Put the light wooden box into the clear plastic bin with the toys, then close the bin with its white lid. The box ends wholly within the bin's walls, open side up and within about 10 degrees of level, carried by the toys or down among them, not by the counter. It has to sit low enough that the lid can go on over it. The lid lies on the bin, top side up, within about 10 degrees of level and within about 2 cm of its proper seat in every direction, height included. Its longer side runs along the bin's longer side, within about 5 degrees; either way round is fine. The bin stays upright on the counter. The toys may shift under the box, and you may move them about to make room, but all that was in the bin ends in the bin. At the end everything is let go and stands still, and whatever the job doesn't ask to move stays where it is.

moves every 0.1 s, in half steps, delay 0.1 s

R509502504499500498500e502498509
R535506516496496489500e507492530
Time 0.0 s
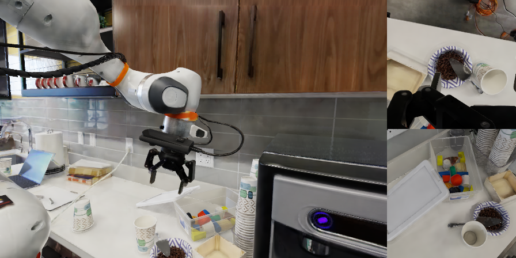C507 R482566387483598501406483528088e417467299

R574514536493492476500e520486564
R619526563490486463500e535482605
R651540593486476454500e559484643
R667560628487466452500e585492674
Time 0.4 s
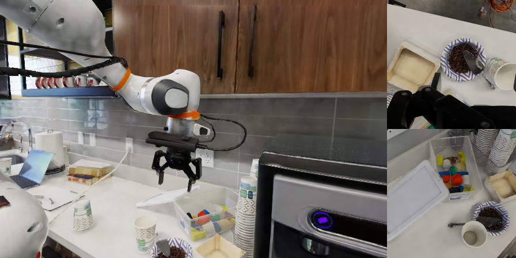C507 R492567392495600499403495525088e419466306

R667584663488456454500e613508693
R654610692495448462500e639530697
R609590649495460476500e614532646
R591604663504456484500e625550634
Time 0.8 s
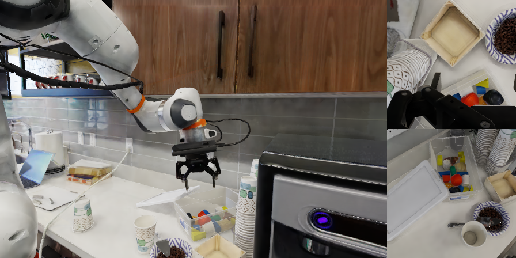C507 R512577413520598497402520506088e431466328

R576610682513452487500e634568620
R560618709523446489500e649586611
R537624718532448495500e656604598
R519614708537454500500e652612581
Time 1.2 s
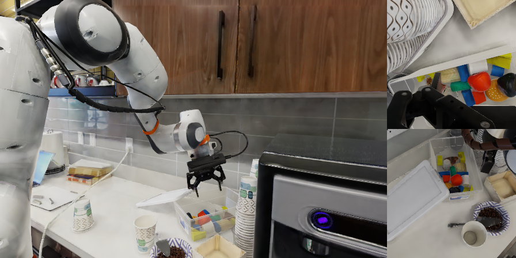C507 R520593439527596509405528485088e448474345

R512592684538462505500e634608558
R511562646536470504500e610594538
R512536606528480504500e577570522
R514514563516488502500e547544511
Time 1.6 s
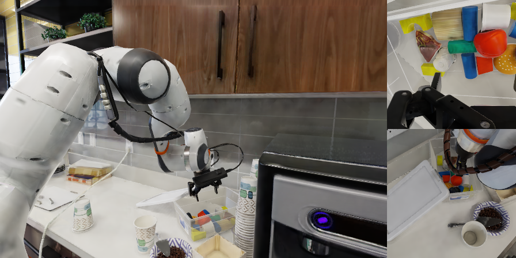C507 R520607463522593530409530473088e465486354

R512502536508492500500
R510494521505494497500
R507494514503496497500
R506496508
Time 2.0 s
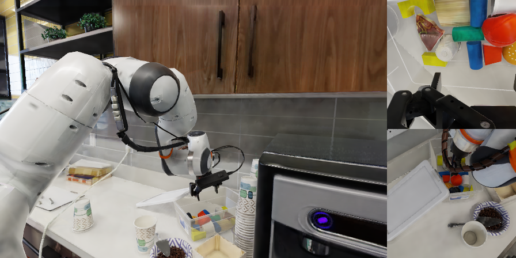C507 R521608469520592535409530472088e469491355

R504498507
R503500505
R503502505
R501502502
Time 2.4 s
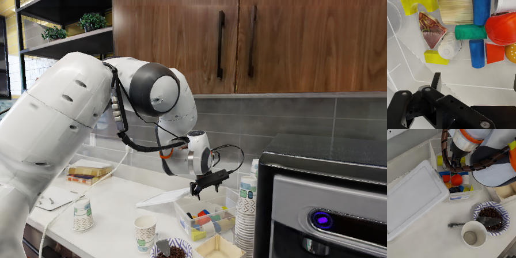C507 R521608469520591535410532471088e469491355

hold
hold
hold
hold
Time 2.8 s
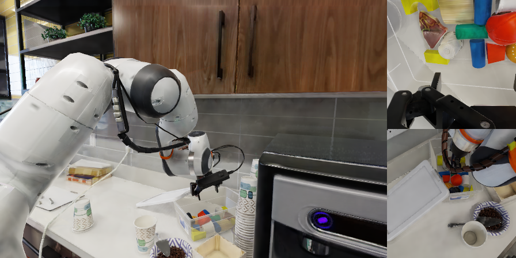C507 R521608470520591536410532471088e470492356

hold
R521514515486500509471
R542530530469500517471
R561546545455500526475
R568550561454502530485
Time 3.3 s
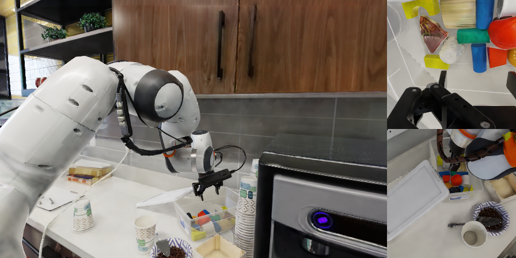C507 R524609470518594528409527468070e472495358

R548546557465502527494
R538556558469500526500
R531558552470500522500
R521548544477500517500
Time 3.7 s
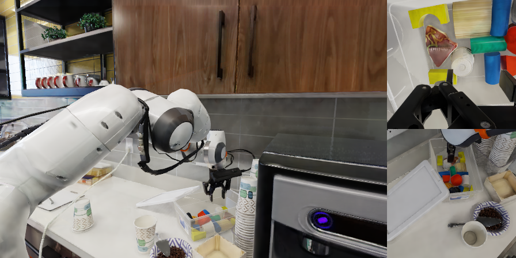C507 R533615475507599509407510465060e477512367

R512552538485500513500
R503554530492500508500
R498558518494500507500
R493562513495500505500
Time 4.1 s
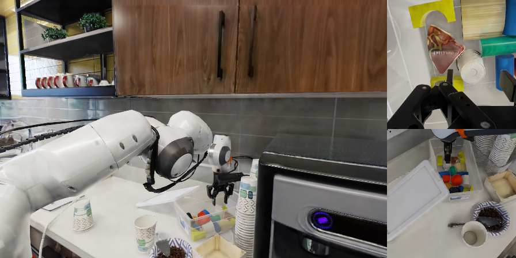C507 R537624479502600502406503465060e477528375

R488552507
R486542507
R486526507
R486514507
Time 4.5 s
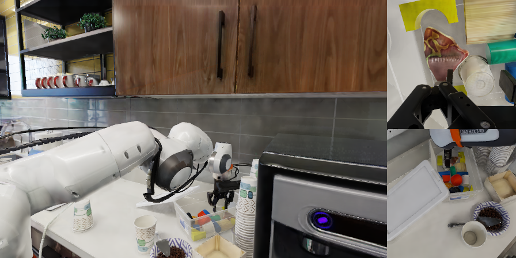C507 R537632479501600502406502466060e477536377

R486506507
R486500505
R486498505
R486498505
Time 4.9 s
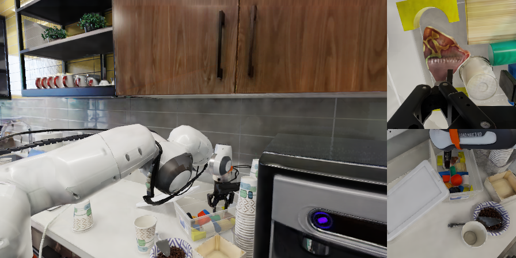C507 R537634480501600502406502466060e477538378

R485500503496498501460
R485500503496498501460
R483500502496498501460
R487498501498498501460
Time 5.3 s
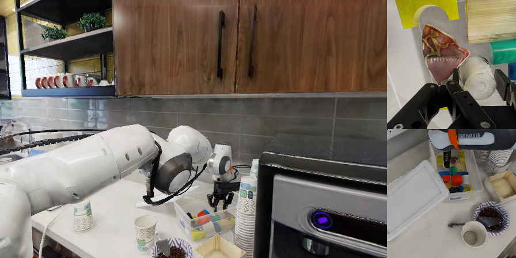C507 R537634480501600501406502465044e476538378

R494498499498500501460
R501498496500500502460
R503498495500500500460
R503500497
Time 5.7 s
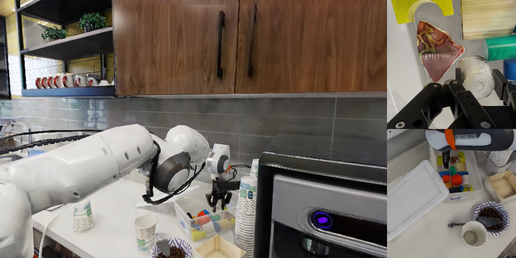C507 R535634481501600500406501465041e475538379

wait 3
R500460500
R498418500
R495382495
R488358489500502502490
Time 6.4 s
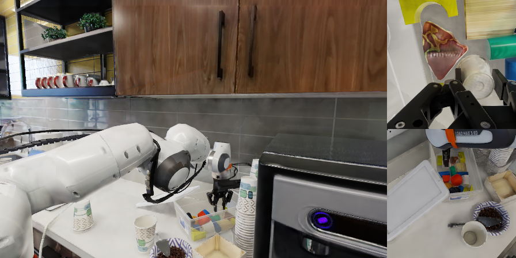C507 R537630481502600501406502465041e475536379

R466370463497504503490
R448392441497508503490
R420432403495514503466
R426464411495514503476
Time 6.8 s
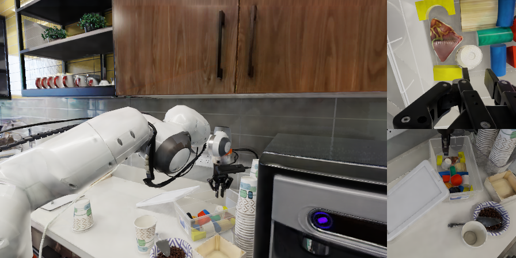C507 R535611480501600502406502466020e475523375

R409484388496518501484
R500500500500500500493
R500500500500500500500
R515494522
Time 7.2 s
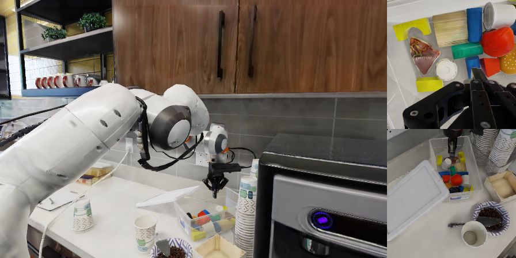C507 R529609470500600500405500470000e476509367

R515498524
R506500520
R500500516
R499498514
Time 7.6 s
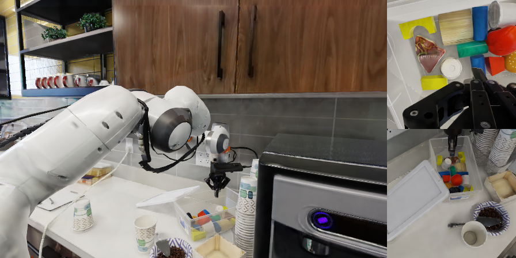C507 R531608471500600501405500470000e476510368

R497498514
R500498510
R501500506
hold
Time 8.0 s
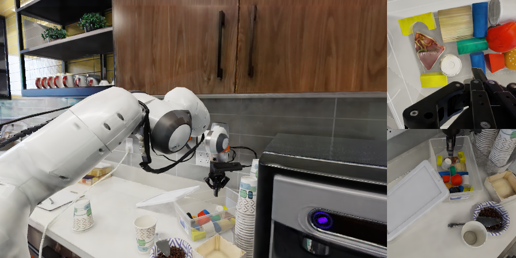C507 R530608473499600501405500470000e476511369

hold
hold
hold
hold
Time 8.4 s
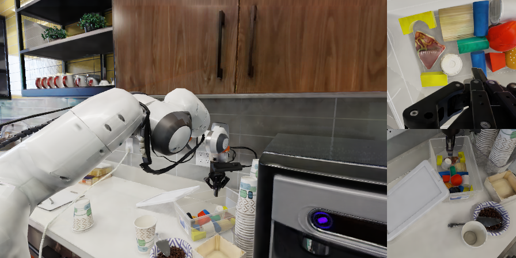C507 R530608473499600501405500470000e476512369

hold
R510514509499500498540
R518530519499498498540
R524544528499498498540
R528554537499498498540
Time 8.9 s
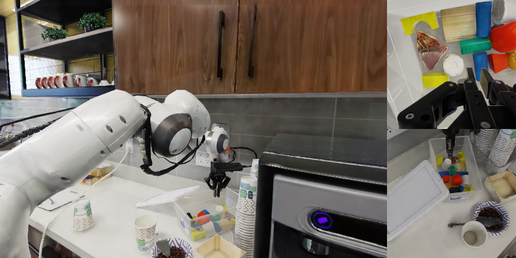C507 R532610474500600501405500469017e476514370

R529560535499498498538
R527560535500498498529
R521560525500500498520
R516560518500500498511
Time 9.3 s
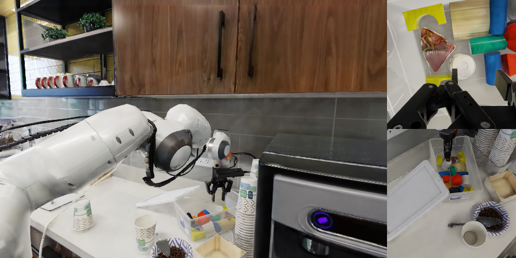C507 R534618478500600500405500468054e476524375

R512560511
R510560511
R508552510
R510544511
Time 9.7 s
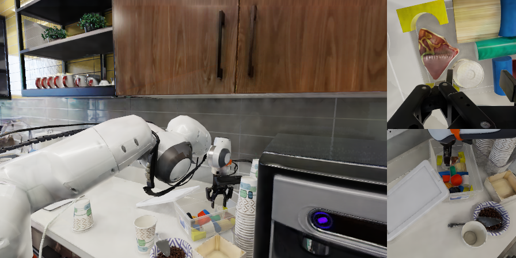C507 R535627478500600499405499468060e476532377

R509532512
R511522513
R511512515505500495500
R511506515505500495500
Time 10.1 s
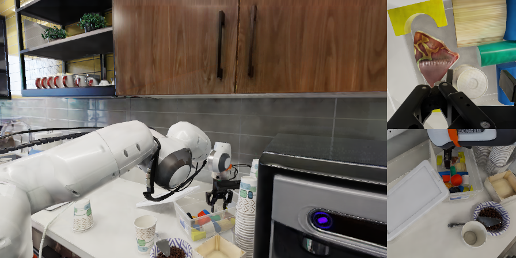C507 R535632478499600498405498468060e476535378

R509504514505500495500
R509504512505500495500
R507504512505500495460
R507506512505500495460
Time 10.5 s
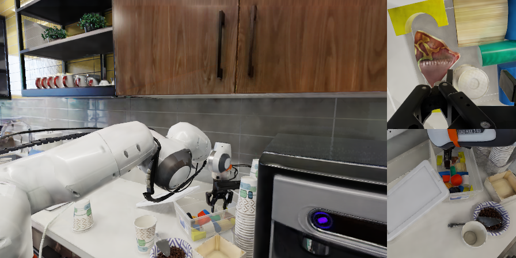C507 R535632478499600498405499468058e476536378

R506506510503500497460
R503504505502500499460
R501504502500500500461
R500504500500500500461
